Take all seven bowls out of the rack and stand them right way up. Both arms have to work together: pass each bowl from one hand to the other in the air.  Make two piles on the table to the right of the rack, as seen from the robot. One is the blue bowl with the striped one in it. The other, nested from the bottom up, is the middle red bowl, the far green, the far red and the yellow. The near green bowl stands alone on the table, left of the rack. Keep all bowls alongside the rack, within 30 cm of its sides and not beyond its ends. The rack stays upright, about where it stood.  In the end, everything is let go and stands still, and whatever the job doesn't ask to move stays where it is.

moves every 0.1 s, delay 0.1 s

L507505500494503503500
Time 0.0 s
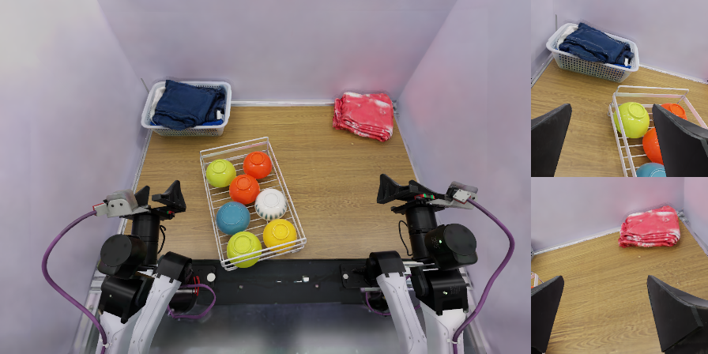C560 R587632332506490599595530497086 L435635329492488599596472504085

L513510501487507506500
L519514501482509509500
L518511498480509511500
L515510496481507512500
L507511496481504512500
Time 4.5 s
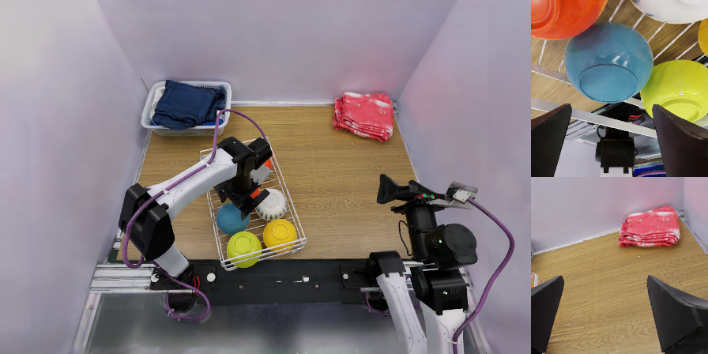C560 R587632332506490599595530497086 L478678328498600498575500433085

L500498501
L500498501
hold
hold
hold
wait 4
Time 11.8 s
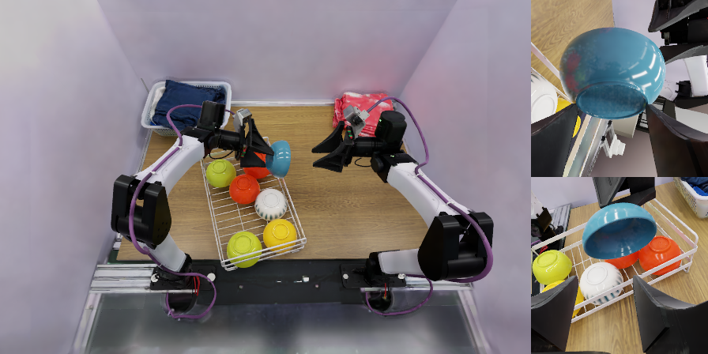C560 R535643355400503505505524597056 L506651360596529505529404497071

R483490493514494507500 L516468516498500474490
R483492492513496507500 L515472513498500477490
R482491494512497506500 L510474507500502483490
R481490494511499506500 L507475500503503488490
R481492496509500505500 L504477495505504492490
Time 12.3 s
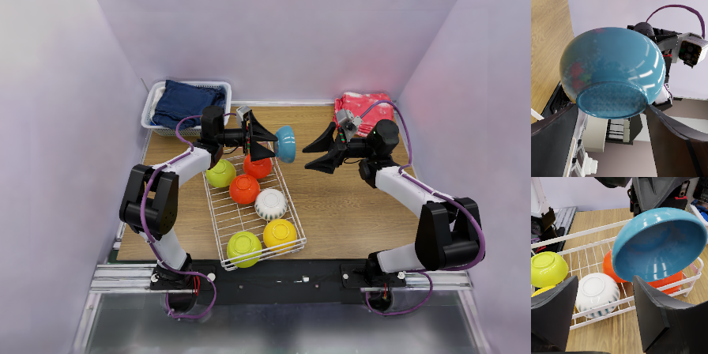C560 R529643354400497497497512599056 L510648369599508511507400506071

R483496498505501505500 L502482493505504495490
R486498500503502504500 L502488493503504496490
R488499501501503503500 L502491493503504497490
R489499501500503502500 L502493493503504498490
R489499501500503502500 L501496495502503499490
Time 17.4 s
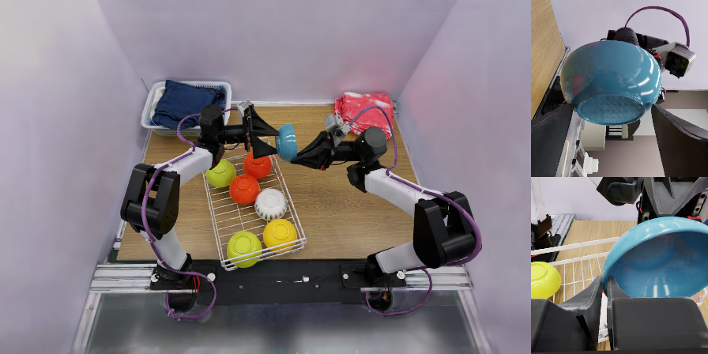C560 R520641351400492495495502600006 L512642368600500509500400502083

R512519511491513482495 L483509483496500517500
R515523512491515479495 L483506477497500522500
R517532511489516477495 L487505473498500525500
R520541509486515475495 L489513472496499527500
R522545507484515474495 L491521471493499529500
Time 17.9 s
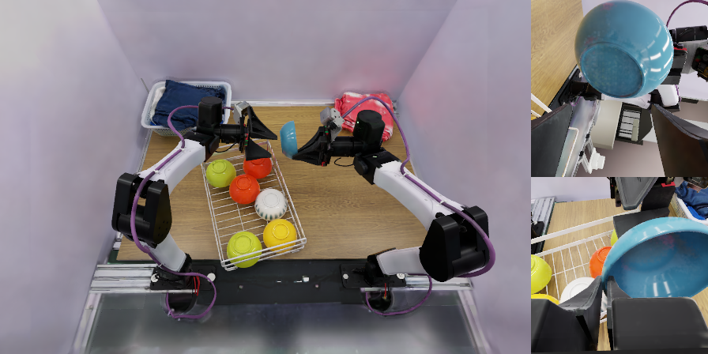C560 R521644356401510508509508599006 L508644366597521511521402503083

R522542506485515474495 L492524470491499530500
R522540506486514474495 L495522469492499530500
R522542506485514474495 L495520469493499530500
R521542506485514475495 L494520471493498530500
R520541504485513475495 L494519472493498530500
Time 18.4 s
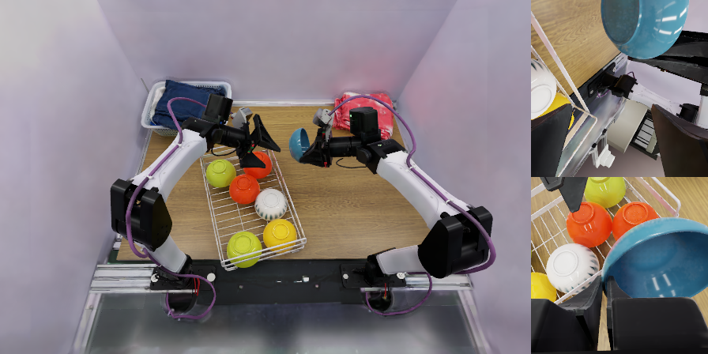C560 R528655361411539523531517593006 L507650359584553511552415510083

R519538503486512475495 L493519475493497530500
R520535504487512475495 L493522476492497530500
R520534504487513476495 L493526478492496531500
R521534504487513476495 L492527478491496531500
R521534503487514476495 L491527478491495531500
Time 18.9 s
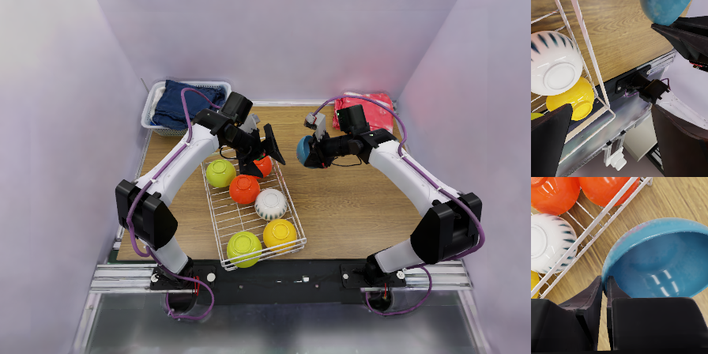C560 R533666364430566528550517585006 L508655351562578509577438513083

R521533503486514476495 L491525478492494530500
R521532503486515476495 L490526479492493530500
R521531503486515476495 L490526479492493531500
R522531502487515476495 L490526481493492529500
R523531500486515476495 L489526482493492528500
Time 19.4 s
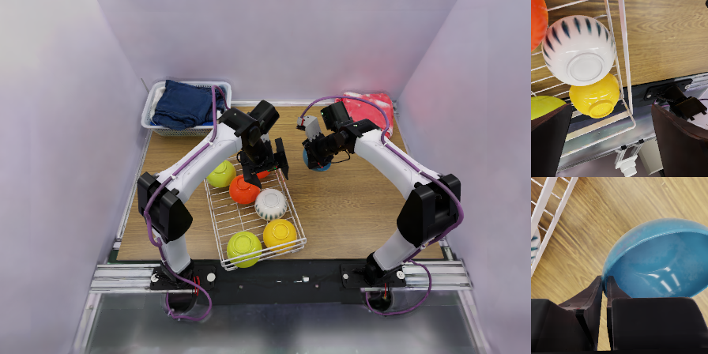C560 R539676368455585527566511574006 L509664345532594506593467516083

R523531499486515476495 L487525483494493525500
R523530499486515476495 L488522486495493522500
R519523496489512482495 L489515489496494516500
R518520494490511483495 L490511491497494513500
R517517493491510485495 L492508492498495510500
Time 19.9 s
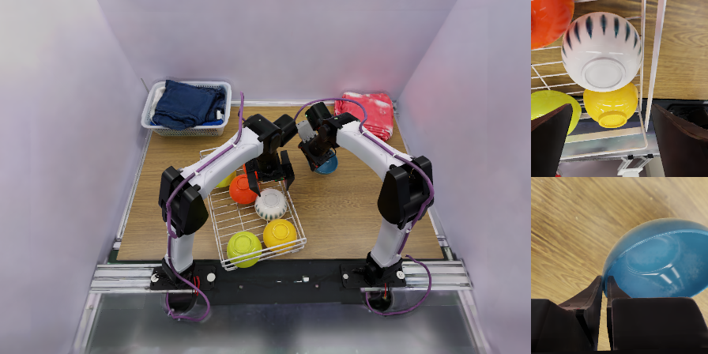C560 R544686371481596520578502563006 L508672342509600502598491520083

R514515495492509486495 L493507492498496509500
R513516494492508487495 L494505492497497507500
R513515492492507488495 L494504493497497505500
R512513492492506489495 L494502494498497504500
R511511492493506490495 L494500494498497504500
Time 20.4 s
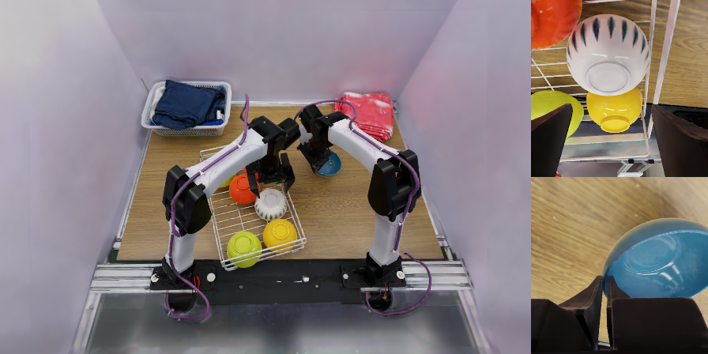C560 R546691372495599516583495556006 L508674341504600502598496521083

R511511492493505490495 L494500494498497504500
R511511491493505490495 L494500493498497504500
R510510491494504492495 L495500494498497503500
R509507490494503493495 L497500495498498502500
R508505490495502495495 L498500497
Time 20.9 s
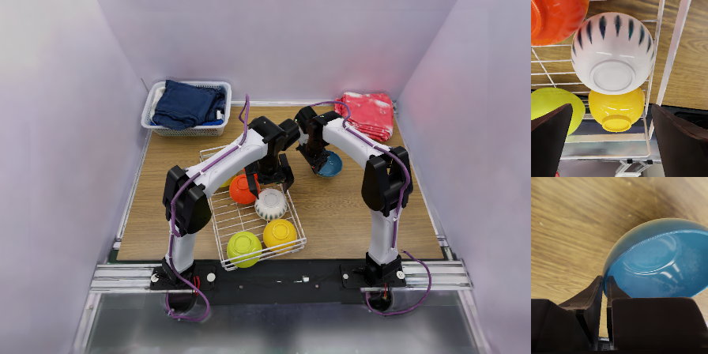C560 R547694373502599513585491553006 L506674341501600501597498523083

R507503490495502495495 L499500498
R507504490496502496495
R507504491496502496495
R507504490496501496495
R506504491496501496495
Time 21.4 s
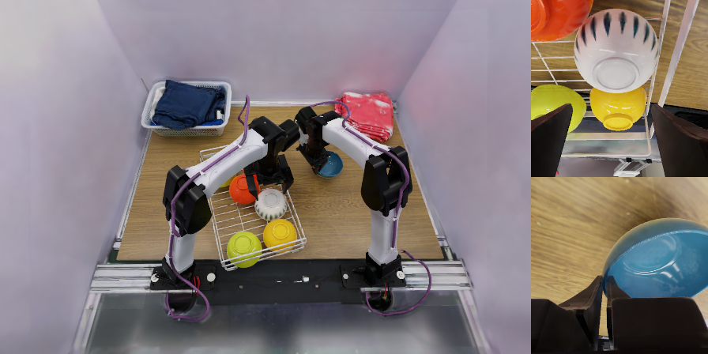C560 R548694373504599513585490552006 L506674340500600500597500524083

R505504492496501497495
R503504494497500498495
R502503496
R501501498
hold
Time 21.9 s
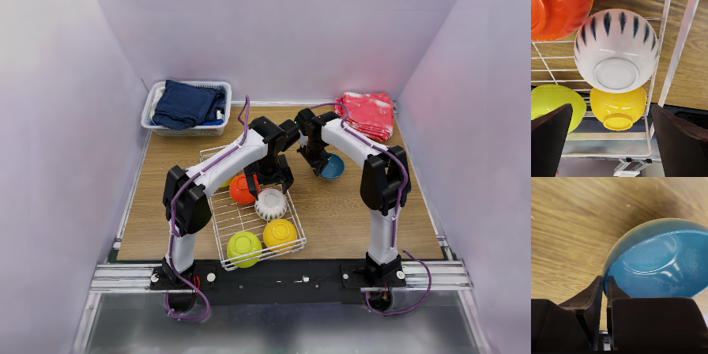C560 R549694371506599510585489551006 L506674340500600500597500524083

hold
R499505502501500502495 L506509505502500498500
R497509505502500503495 L510515508503501496500
R496510507503500504495 L511519509503501496500
R495509509503500505495 L508522506502501497500
R495508508503500505495 L505521503
R496507506502500504495 L503520501500500499500
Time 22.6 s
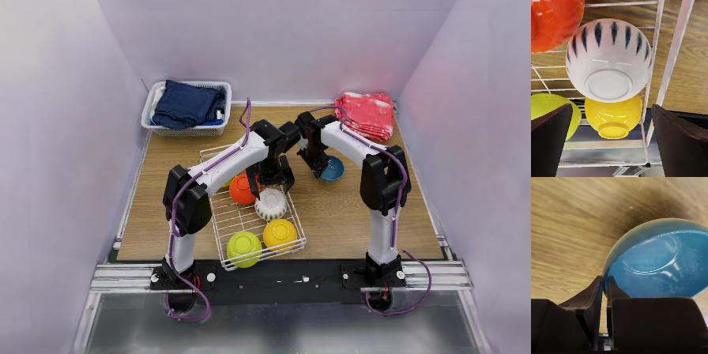C560 R549697370507599510585489551006 L508678341502600502597497524083

R497507505501500504495 L502517500
R497505505501500504495 L502511500
R498505503501500504495 L500511498499501500500
R499505502500500503495 L499510496498501501500
R499505501 L497510495
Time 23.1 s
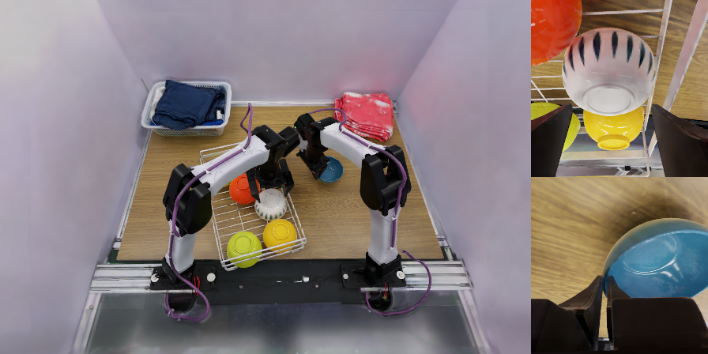C560 R549699370506599510585490551006 L507682341502600502597498524083

R499502502 L497511495498500501500
R499502503 L497510495
R499501503500500503495 L499506497
R498500503 L500505498
R498500503500500503495 L500504498
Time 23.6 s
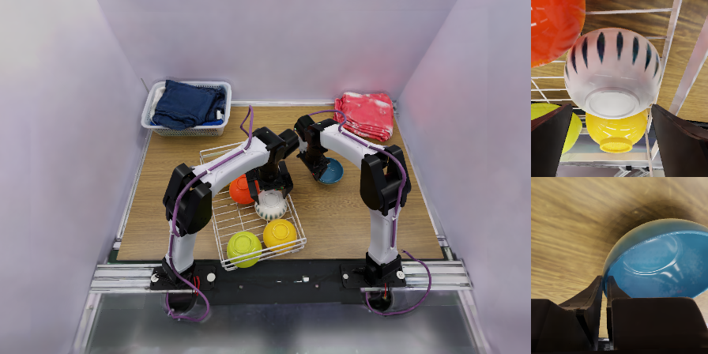C560 R549701369506599509585490551006 L507684340500600500597500524083

R498500503500500503495 L500504498
R498500503 L500503498
R498500503
R498500503
R498500503
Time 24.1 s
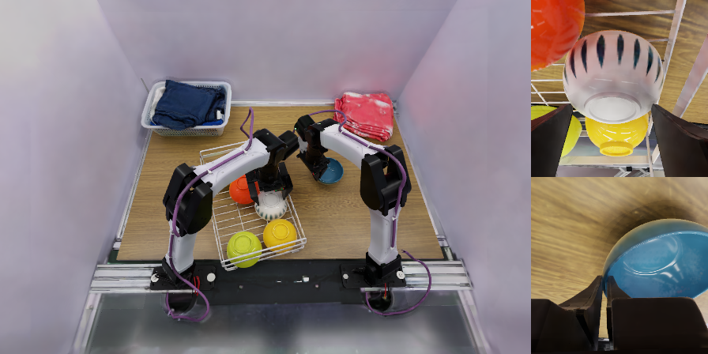C560 R549701369506599509585491551006 L507686340500600500597500524083

R498500503 L499498499
R498500503 L499498499
R498500503 L499498499
R498500503 L499498500
R498500503 L499498499
R498500503 L499498499
R498500503 L499498499
R498500503 L500498500
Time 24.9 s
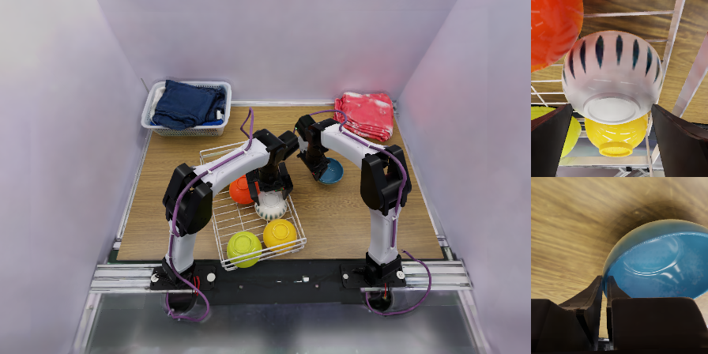C560 R549701369505600508585492551006 L507686340501600500597499524083

R498500503 L500498500
R498500503 L500498500
R498500502 L500498500
L500498501
hold
hold
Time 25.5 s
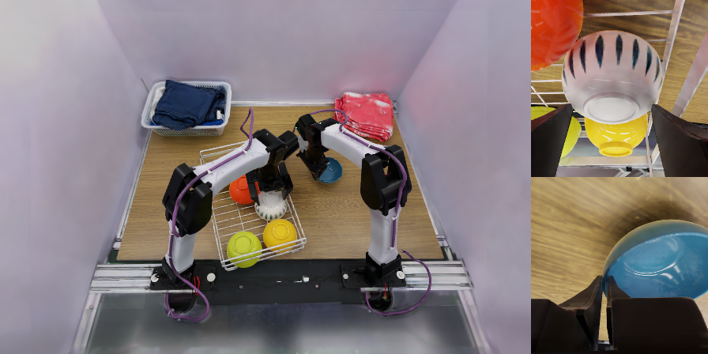C560 R549701370503600509585492552006 L507686340501600500597499524083

hold
hold
R502500499500500499540 L500500500500500500460
R502500499500500499540 L500501501500500500460
R501487498500500500540 L500502501499500501468
R500474495500499500514 L500508501498500502488
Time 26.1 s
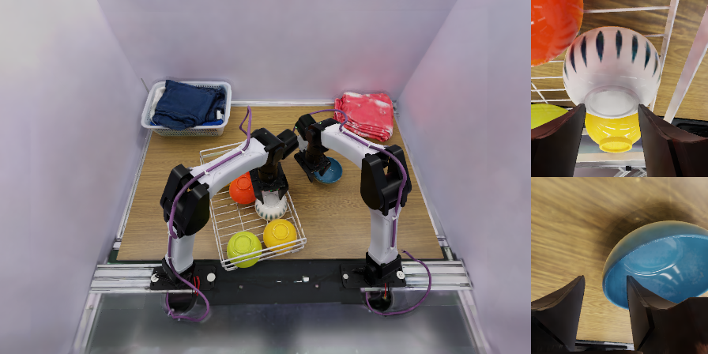C560 R548701371503599510585493552045 L507684340502600501597497524055

R498460494502497504510 L500508500498500502488
R497449492504495507500 L500508501498500502488
R498450489504495508500 L500508501
R496446489507493512500 L500496500
R494447490508491516500 L500485500
